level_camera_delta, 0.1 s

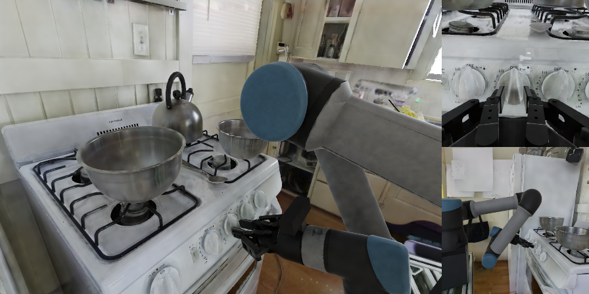R 77 391 393, -73 37 58, 62 -4 79, 27. Camera 340, 3 41 91, 100 -6 0

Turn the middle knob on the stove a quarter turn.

R497498503501500500501
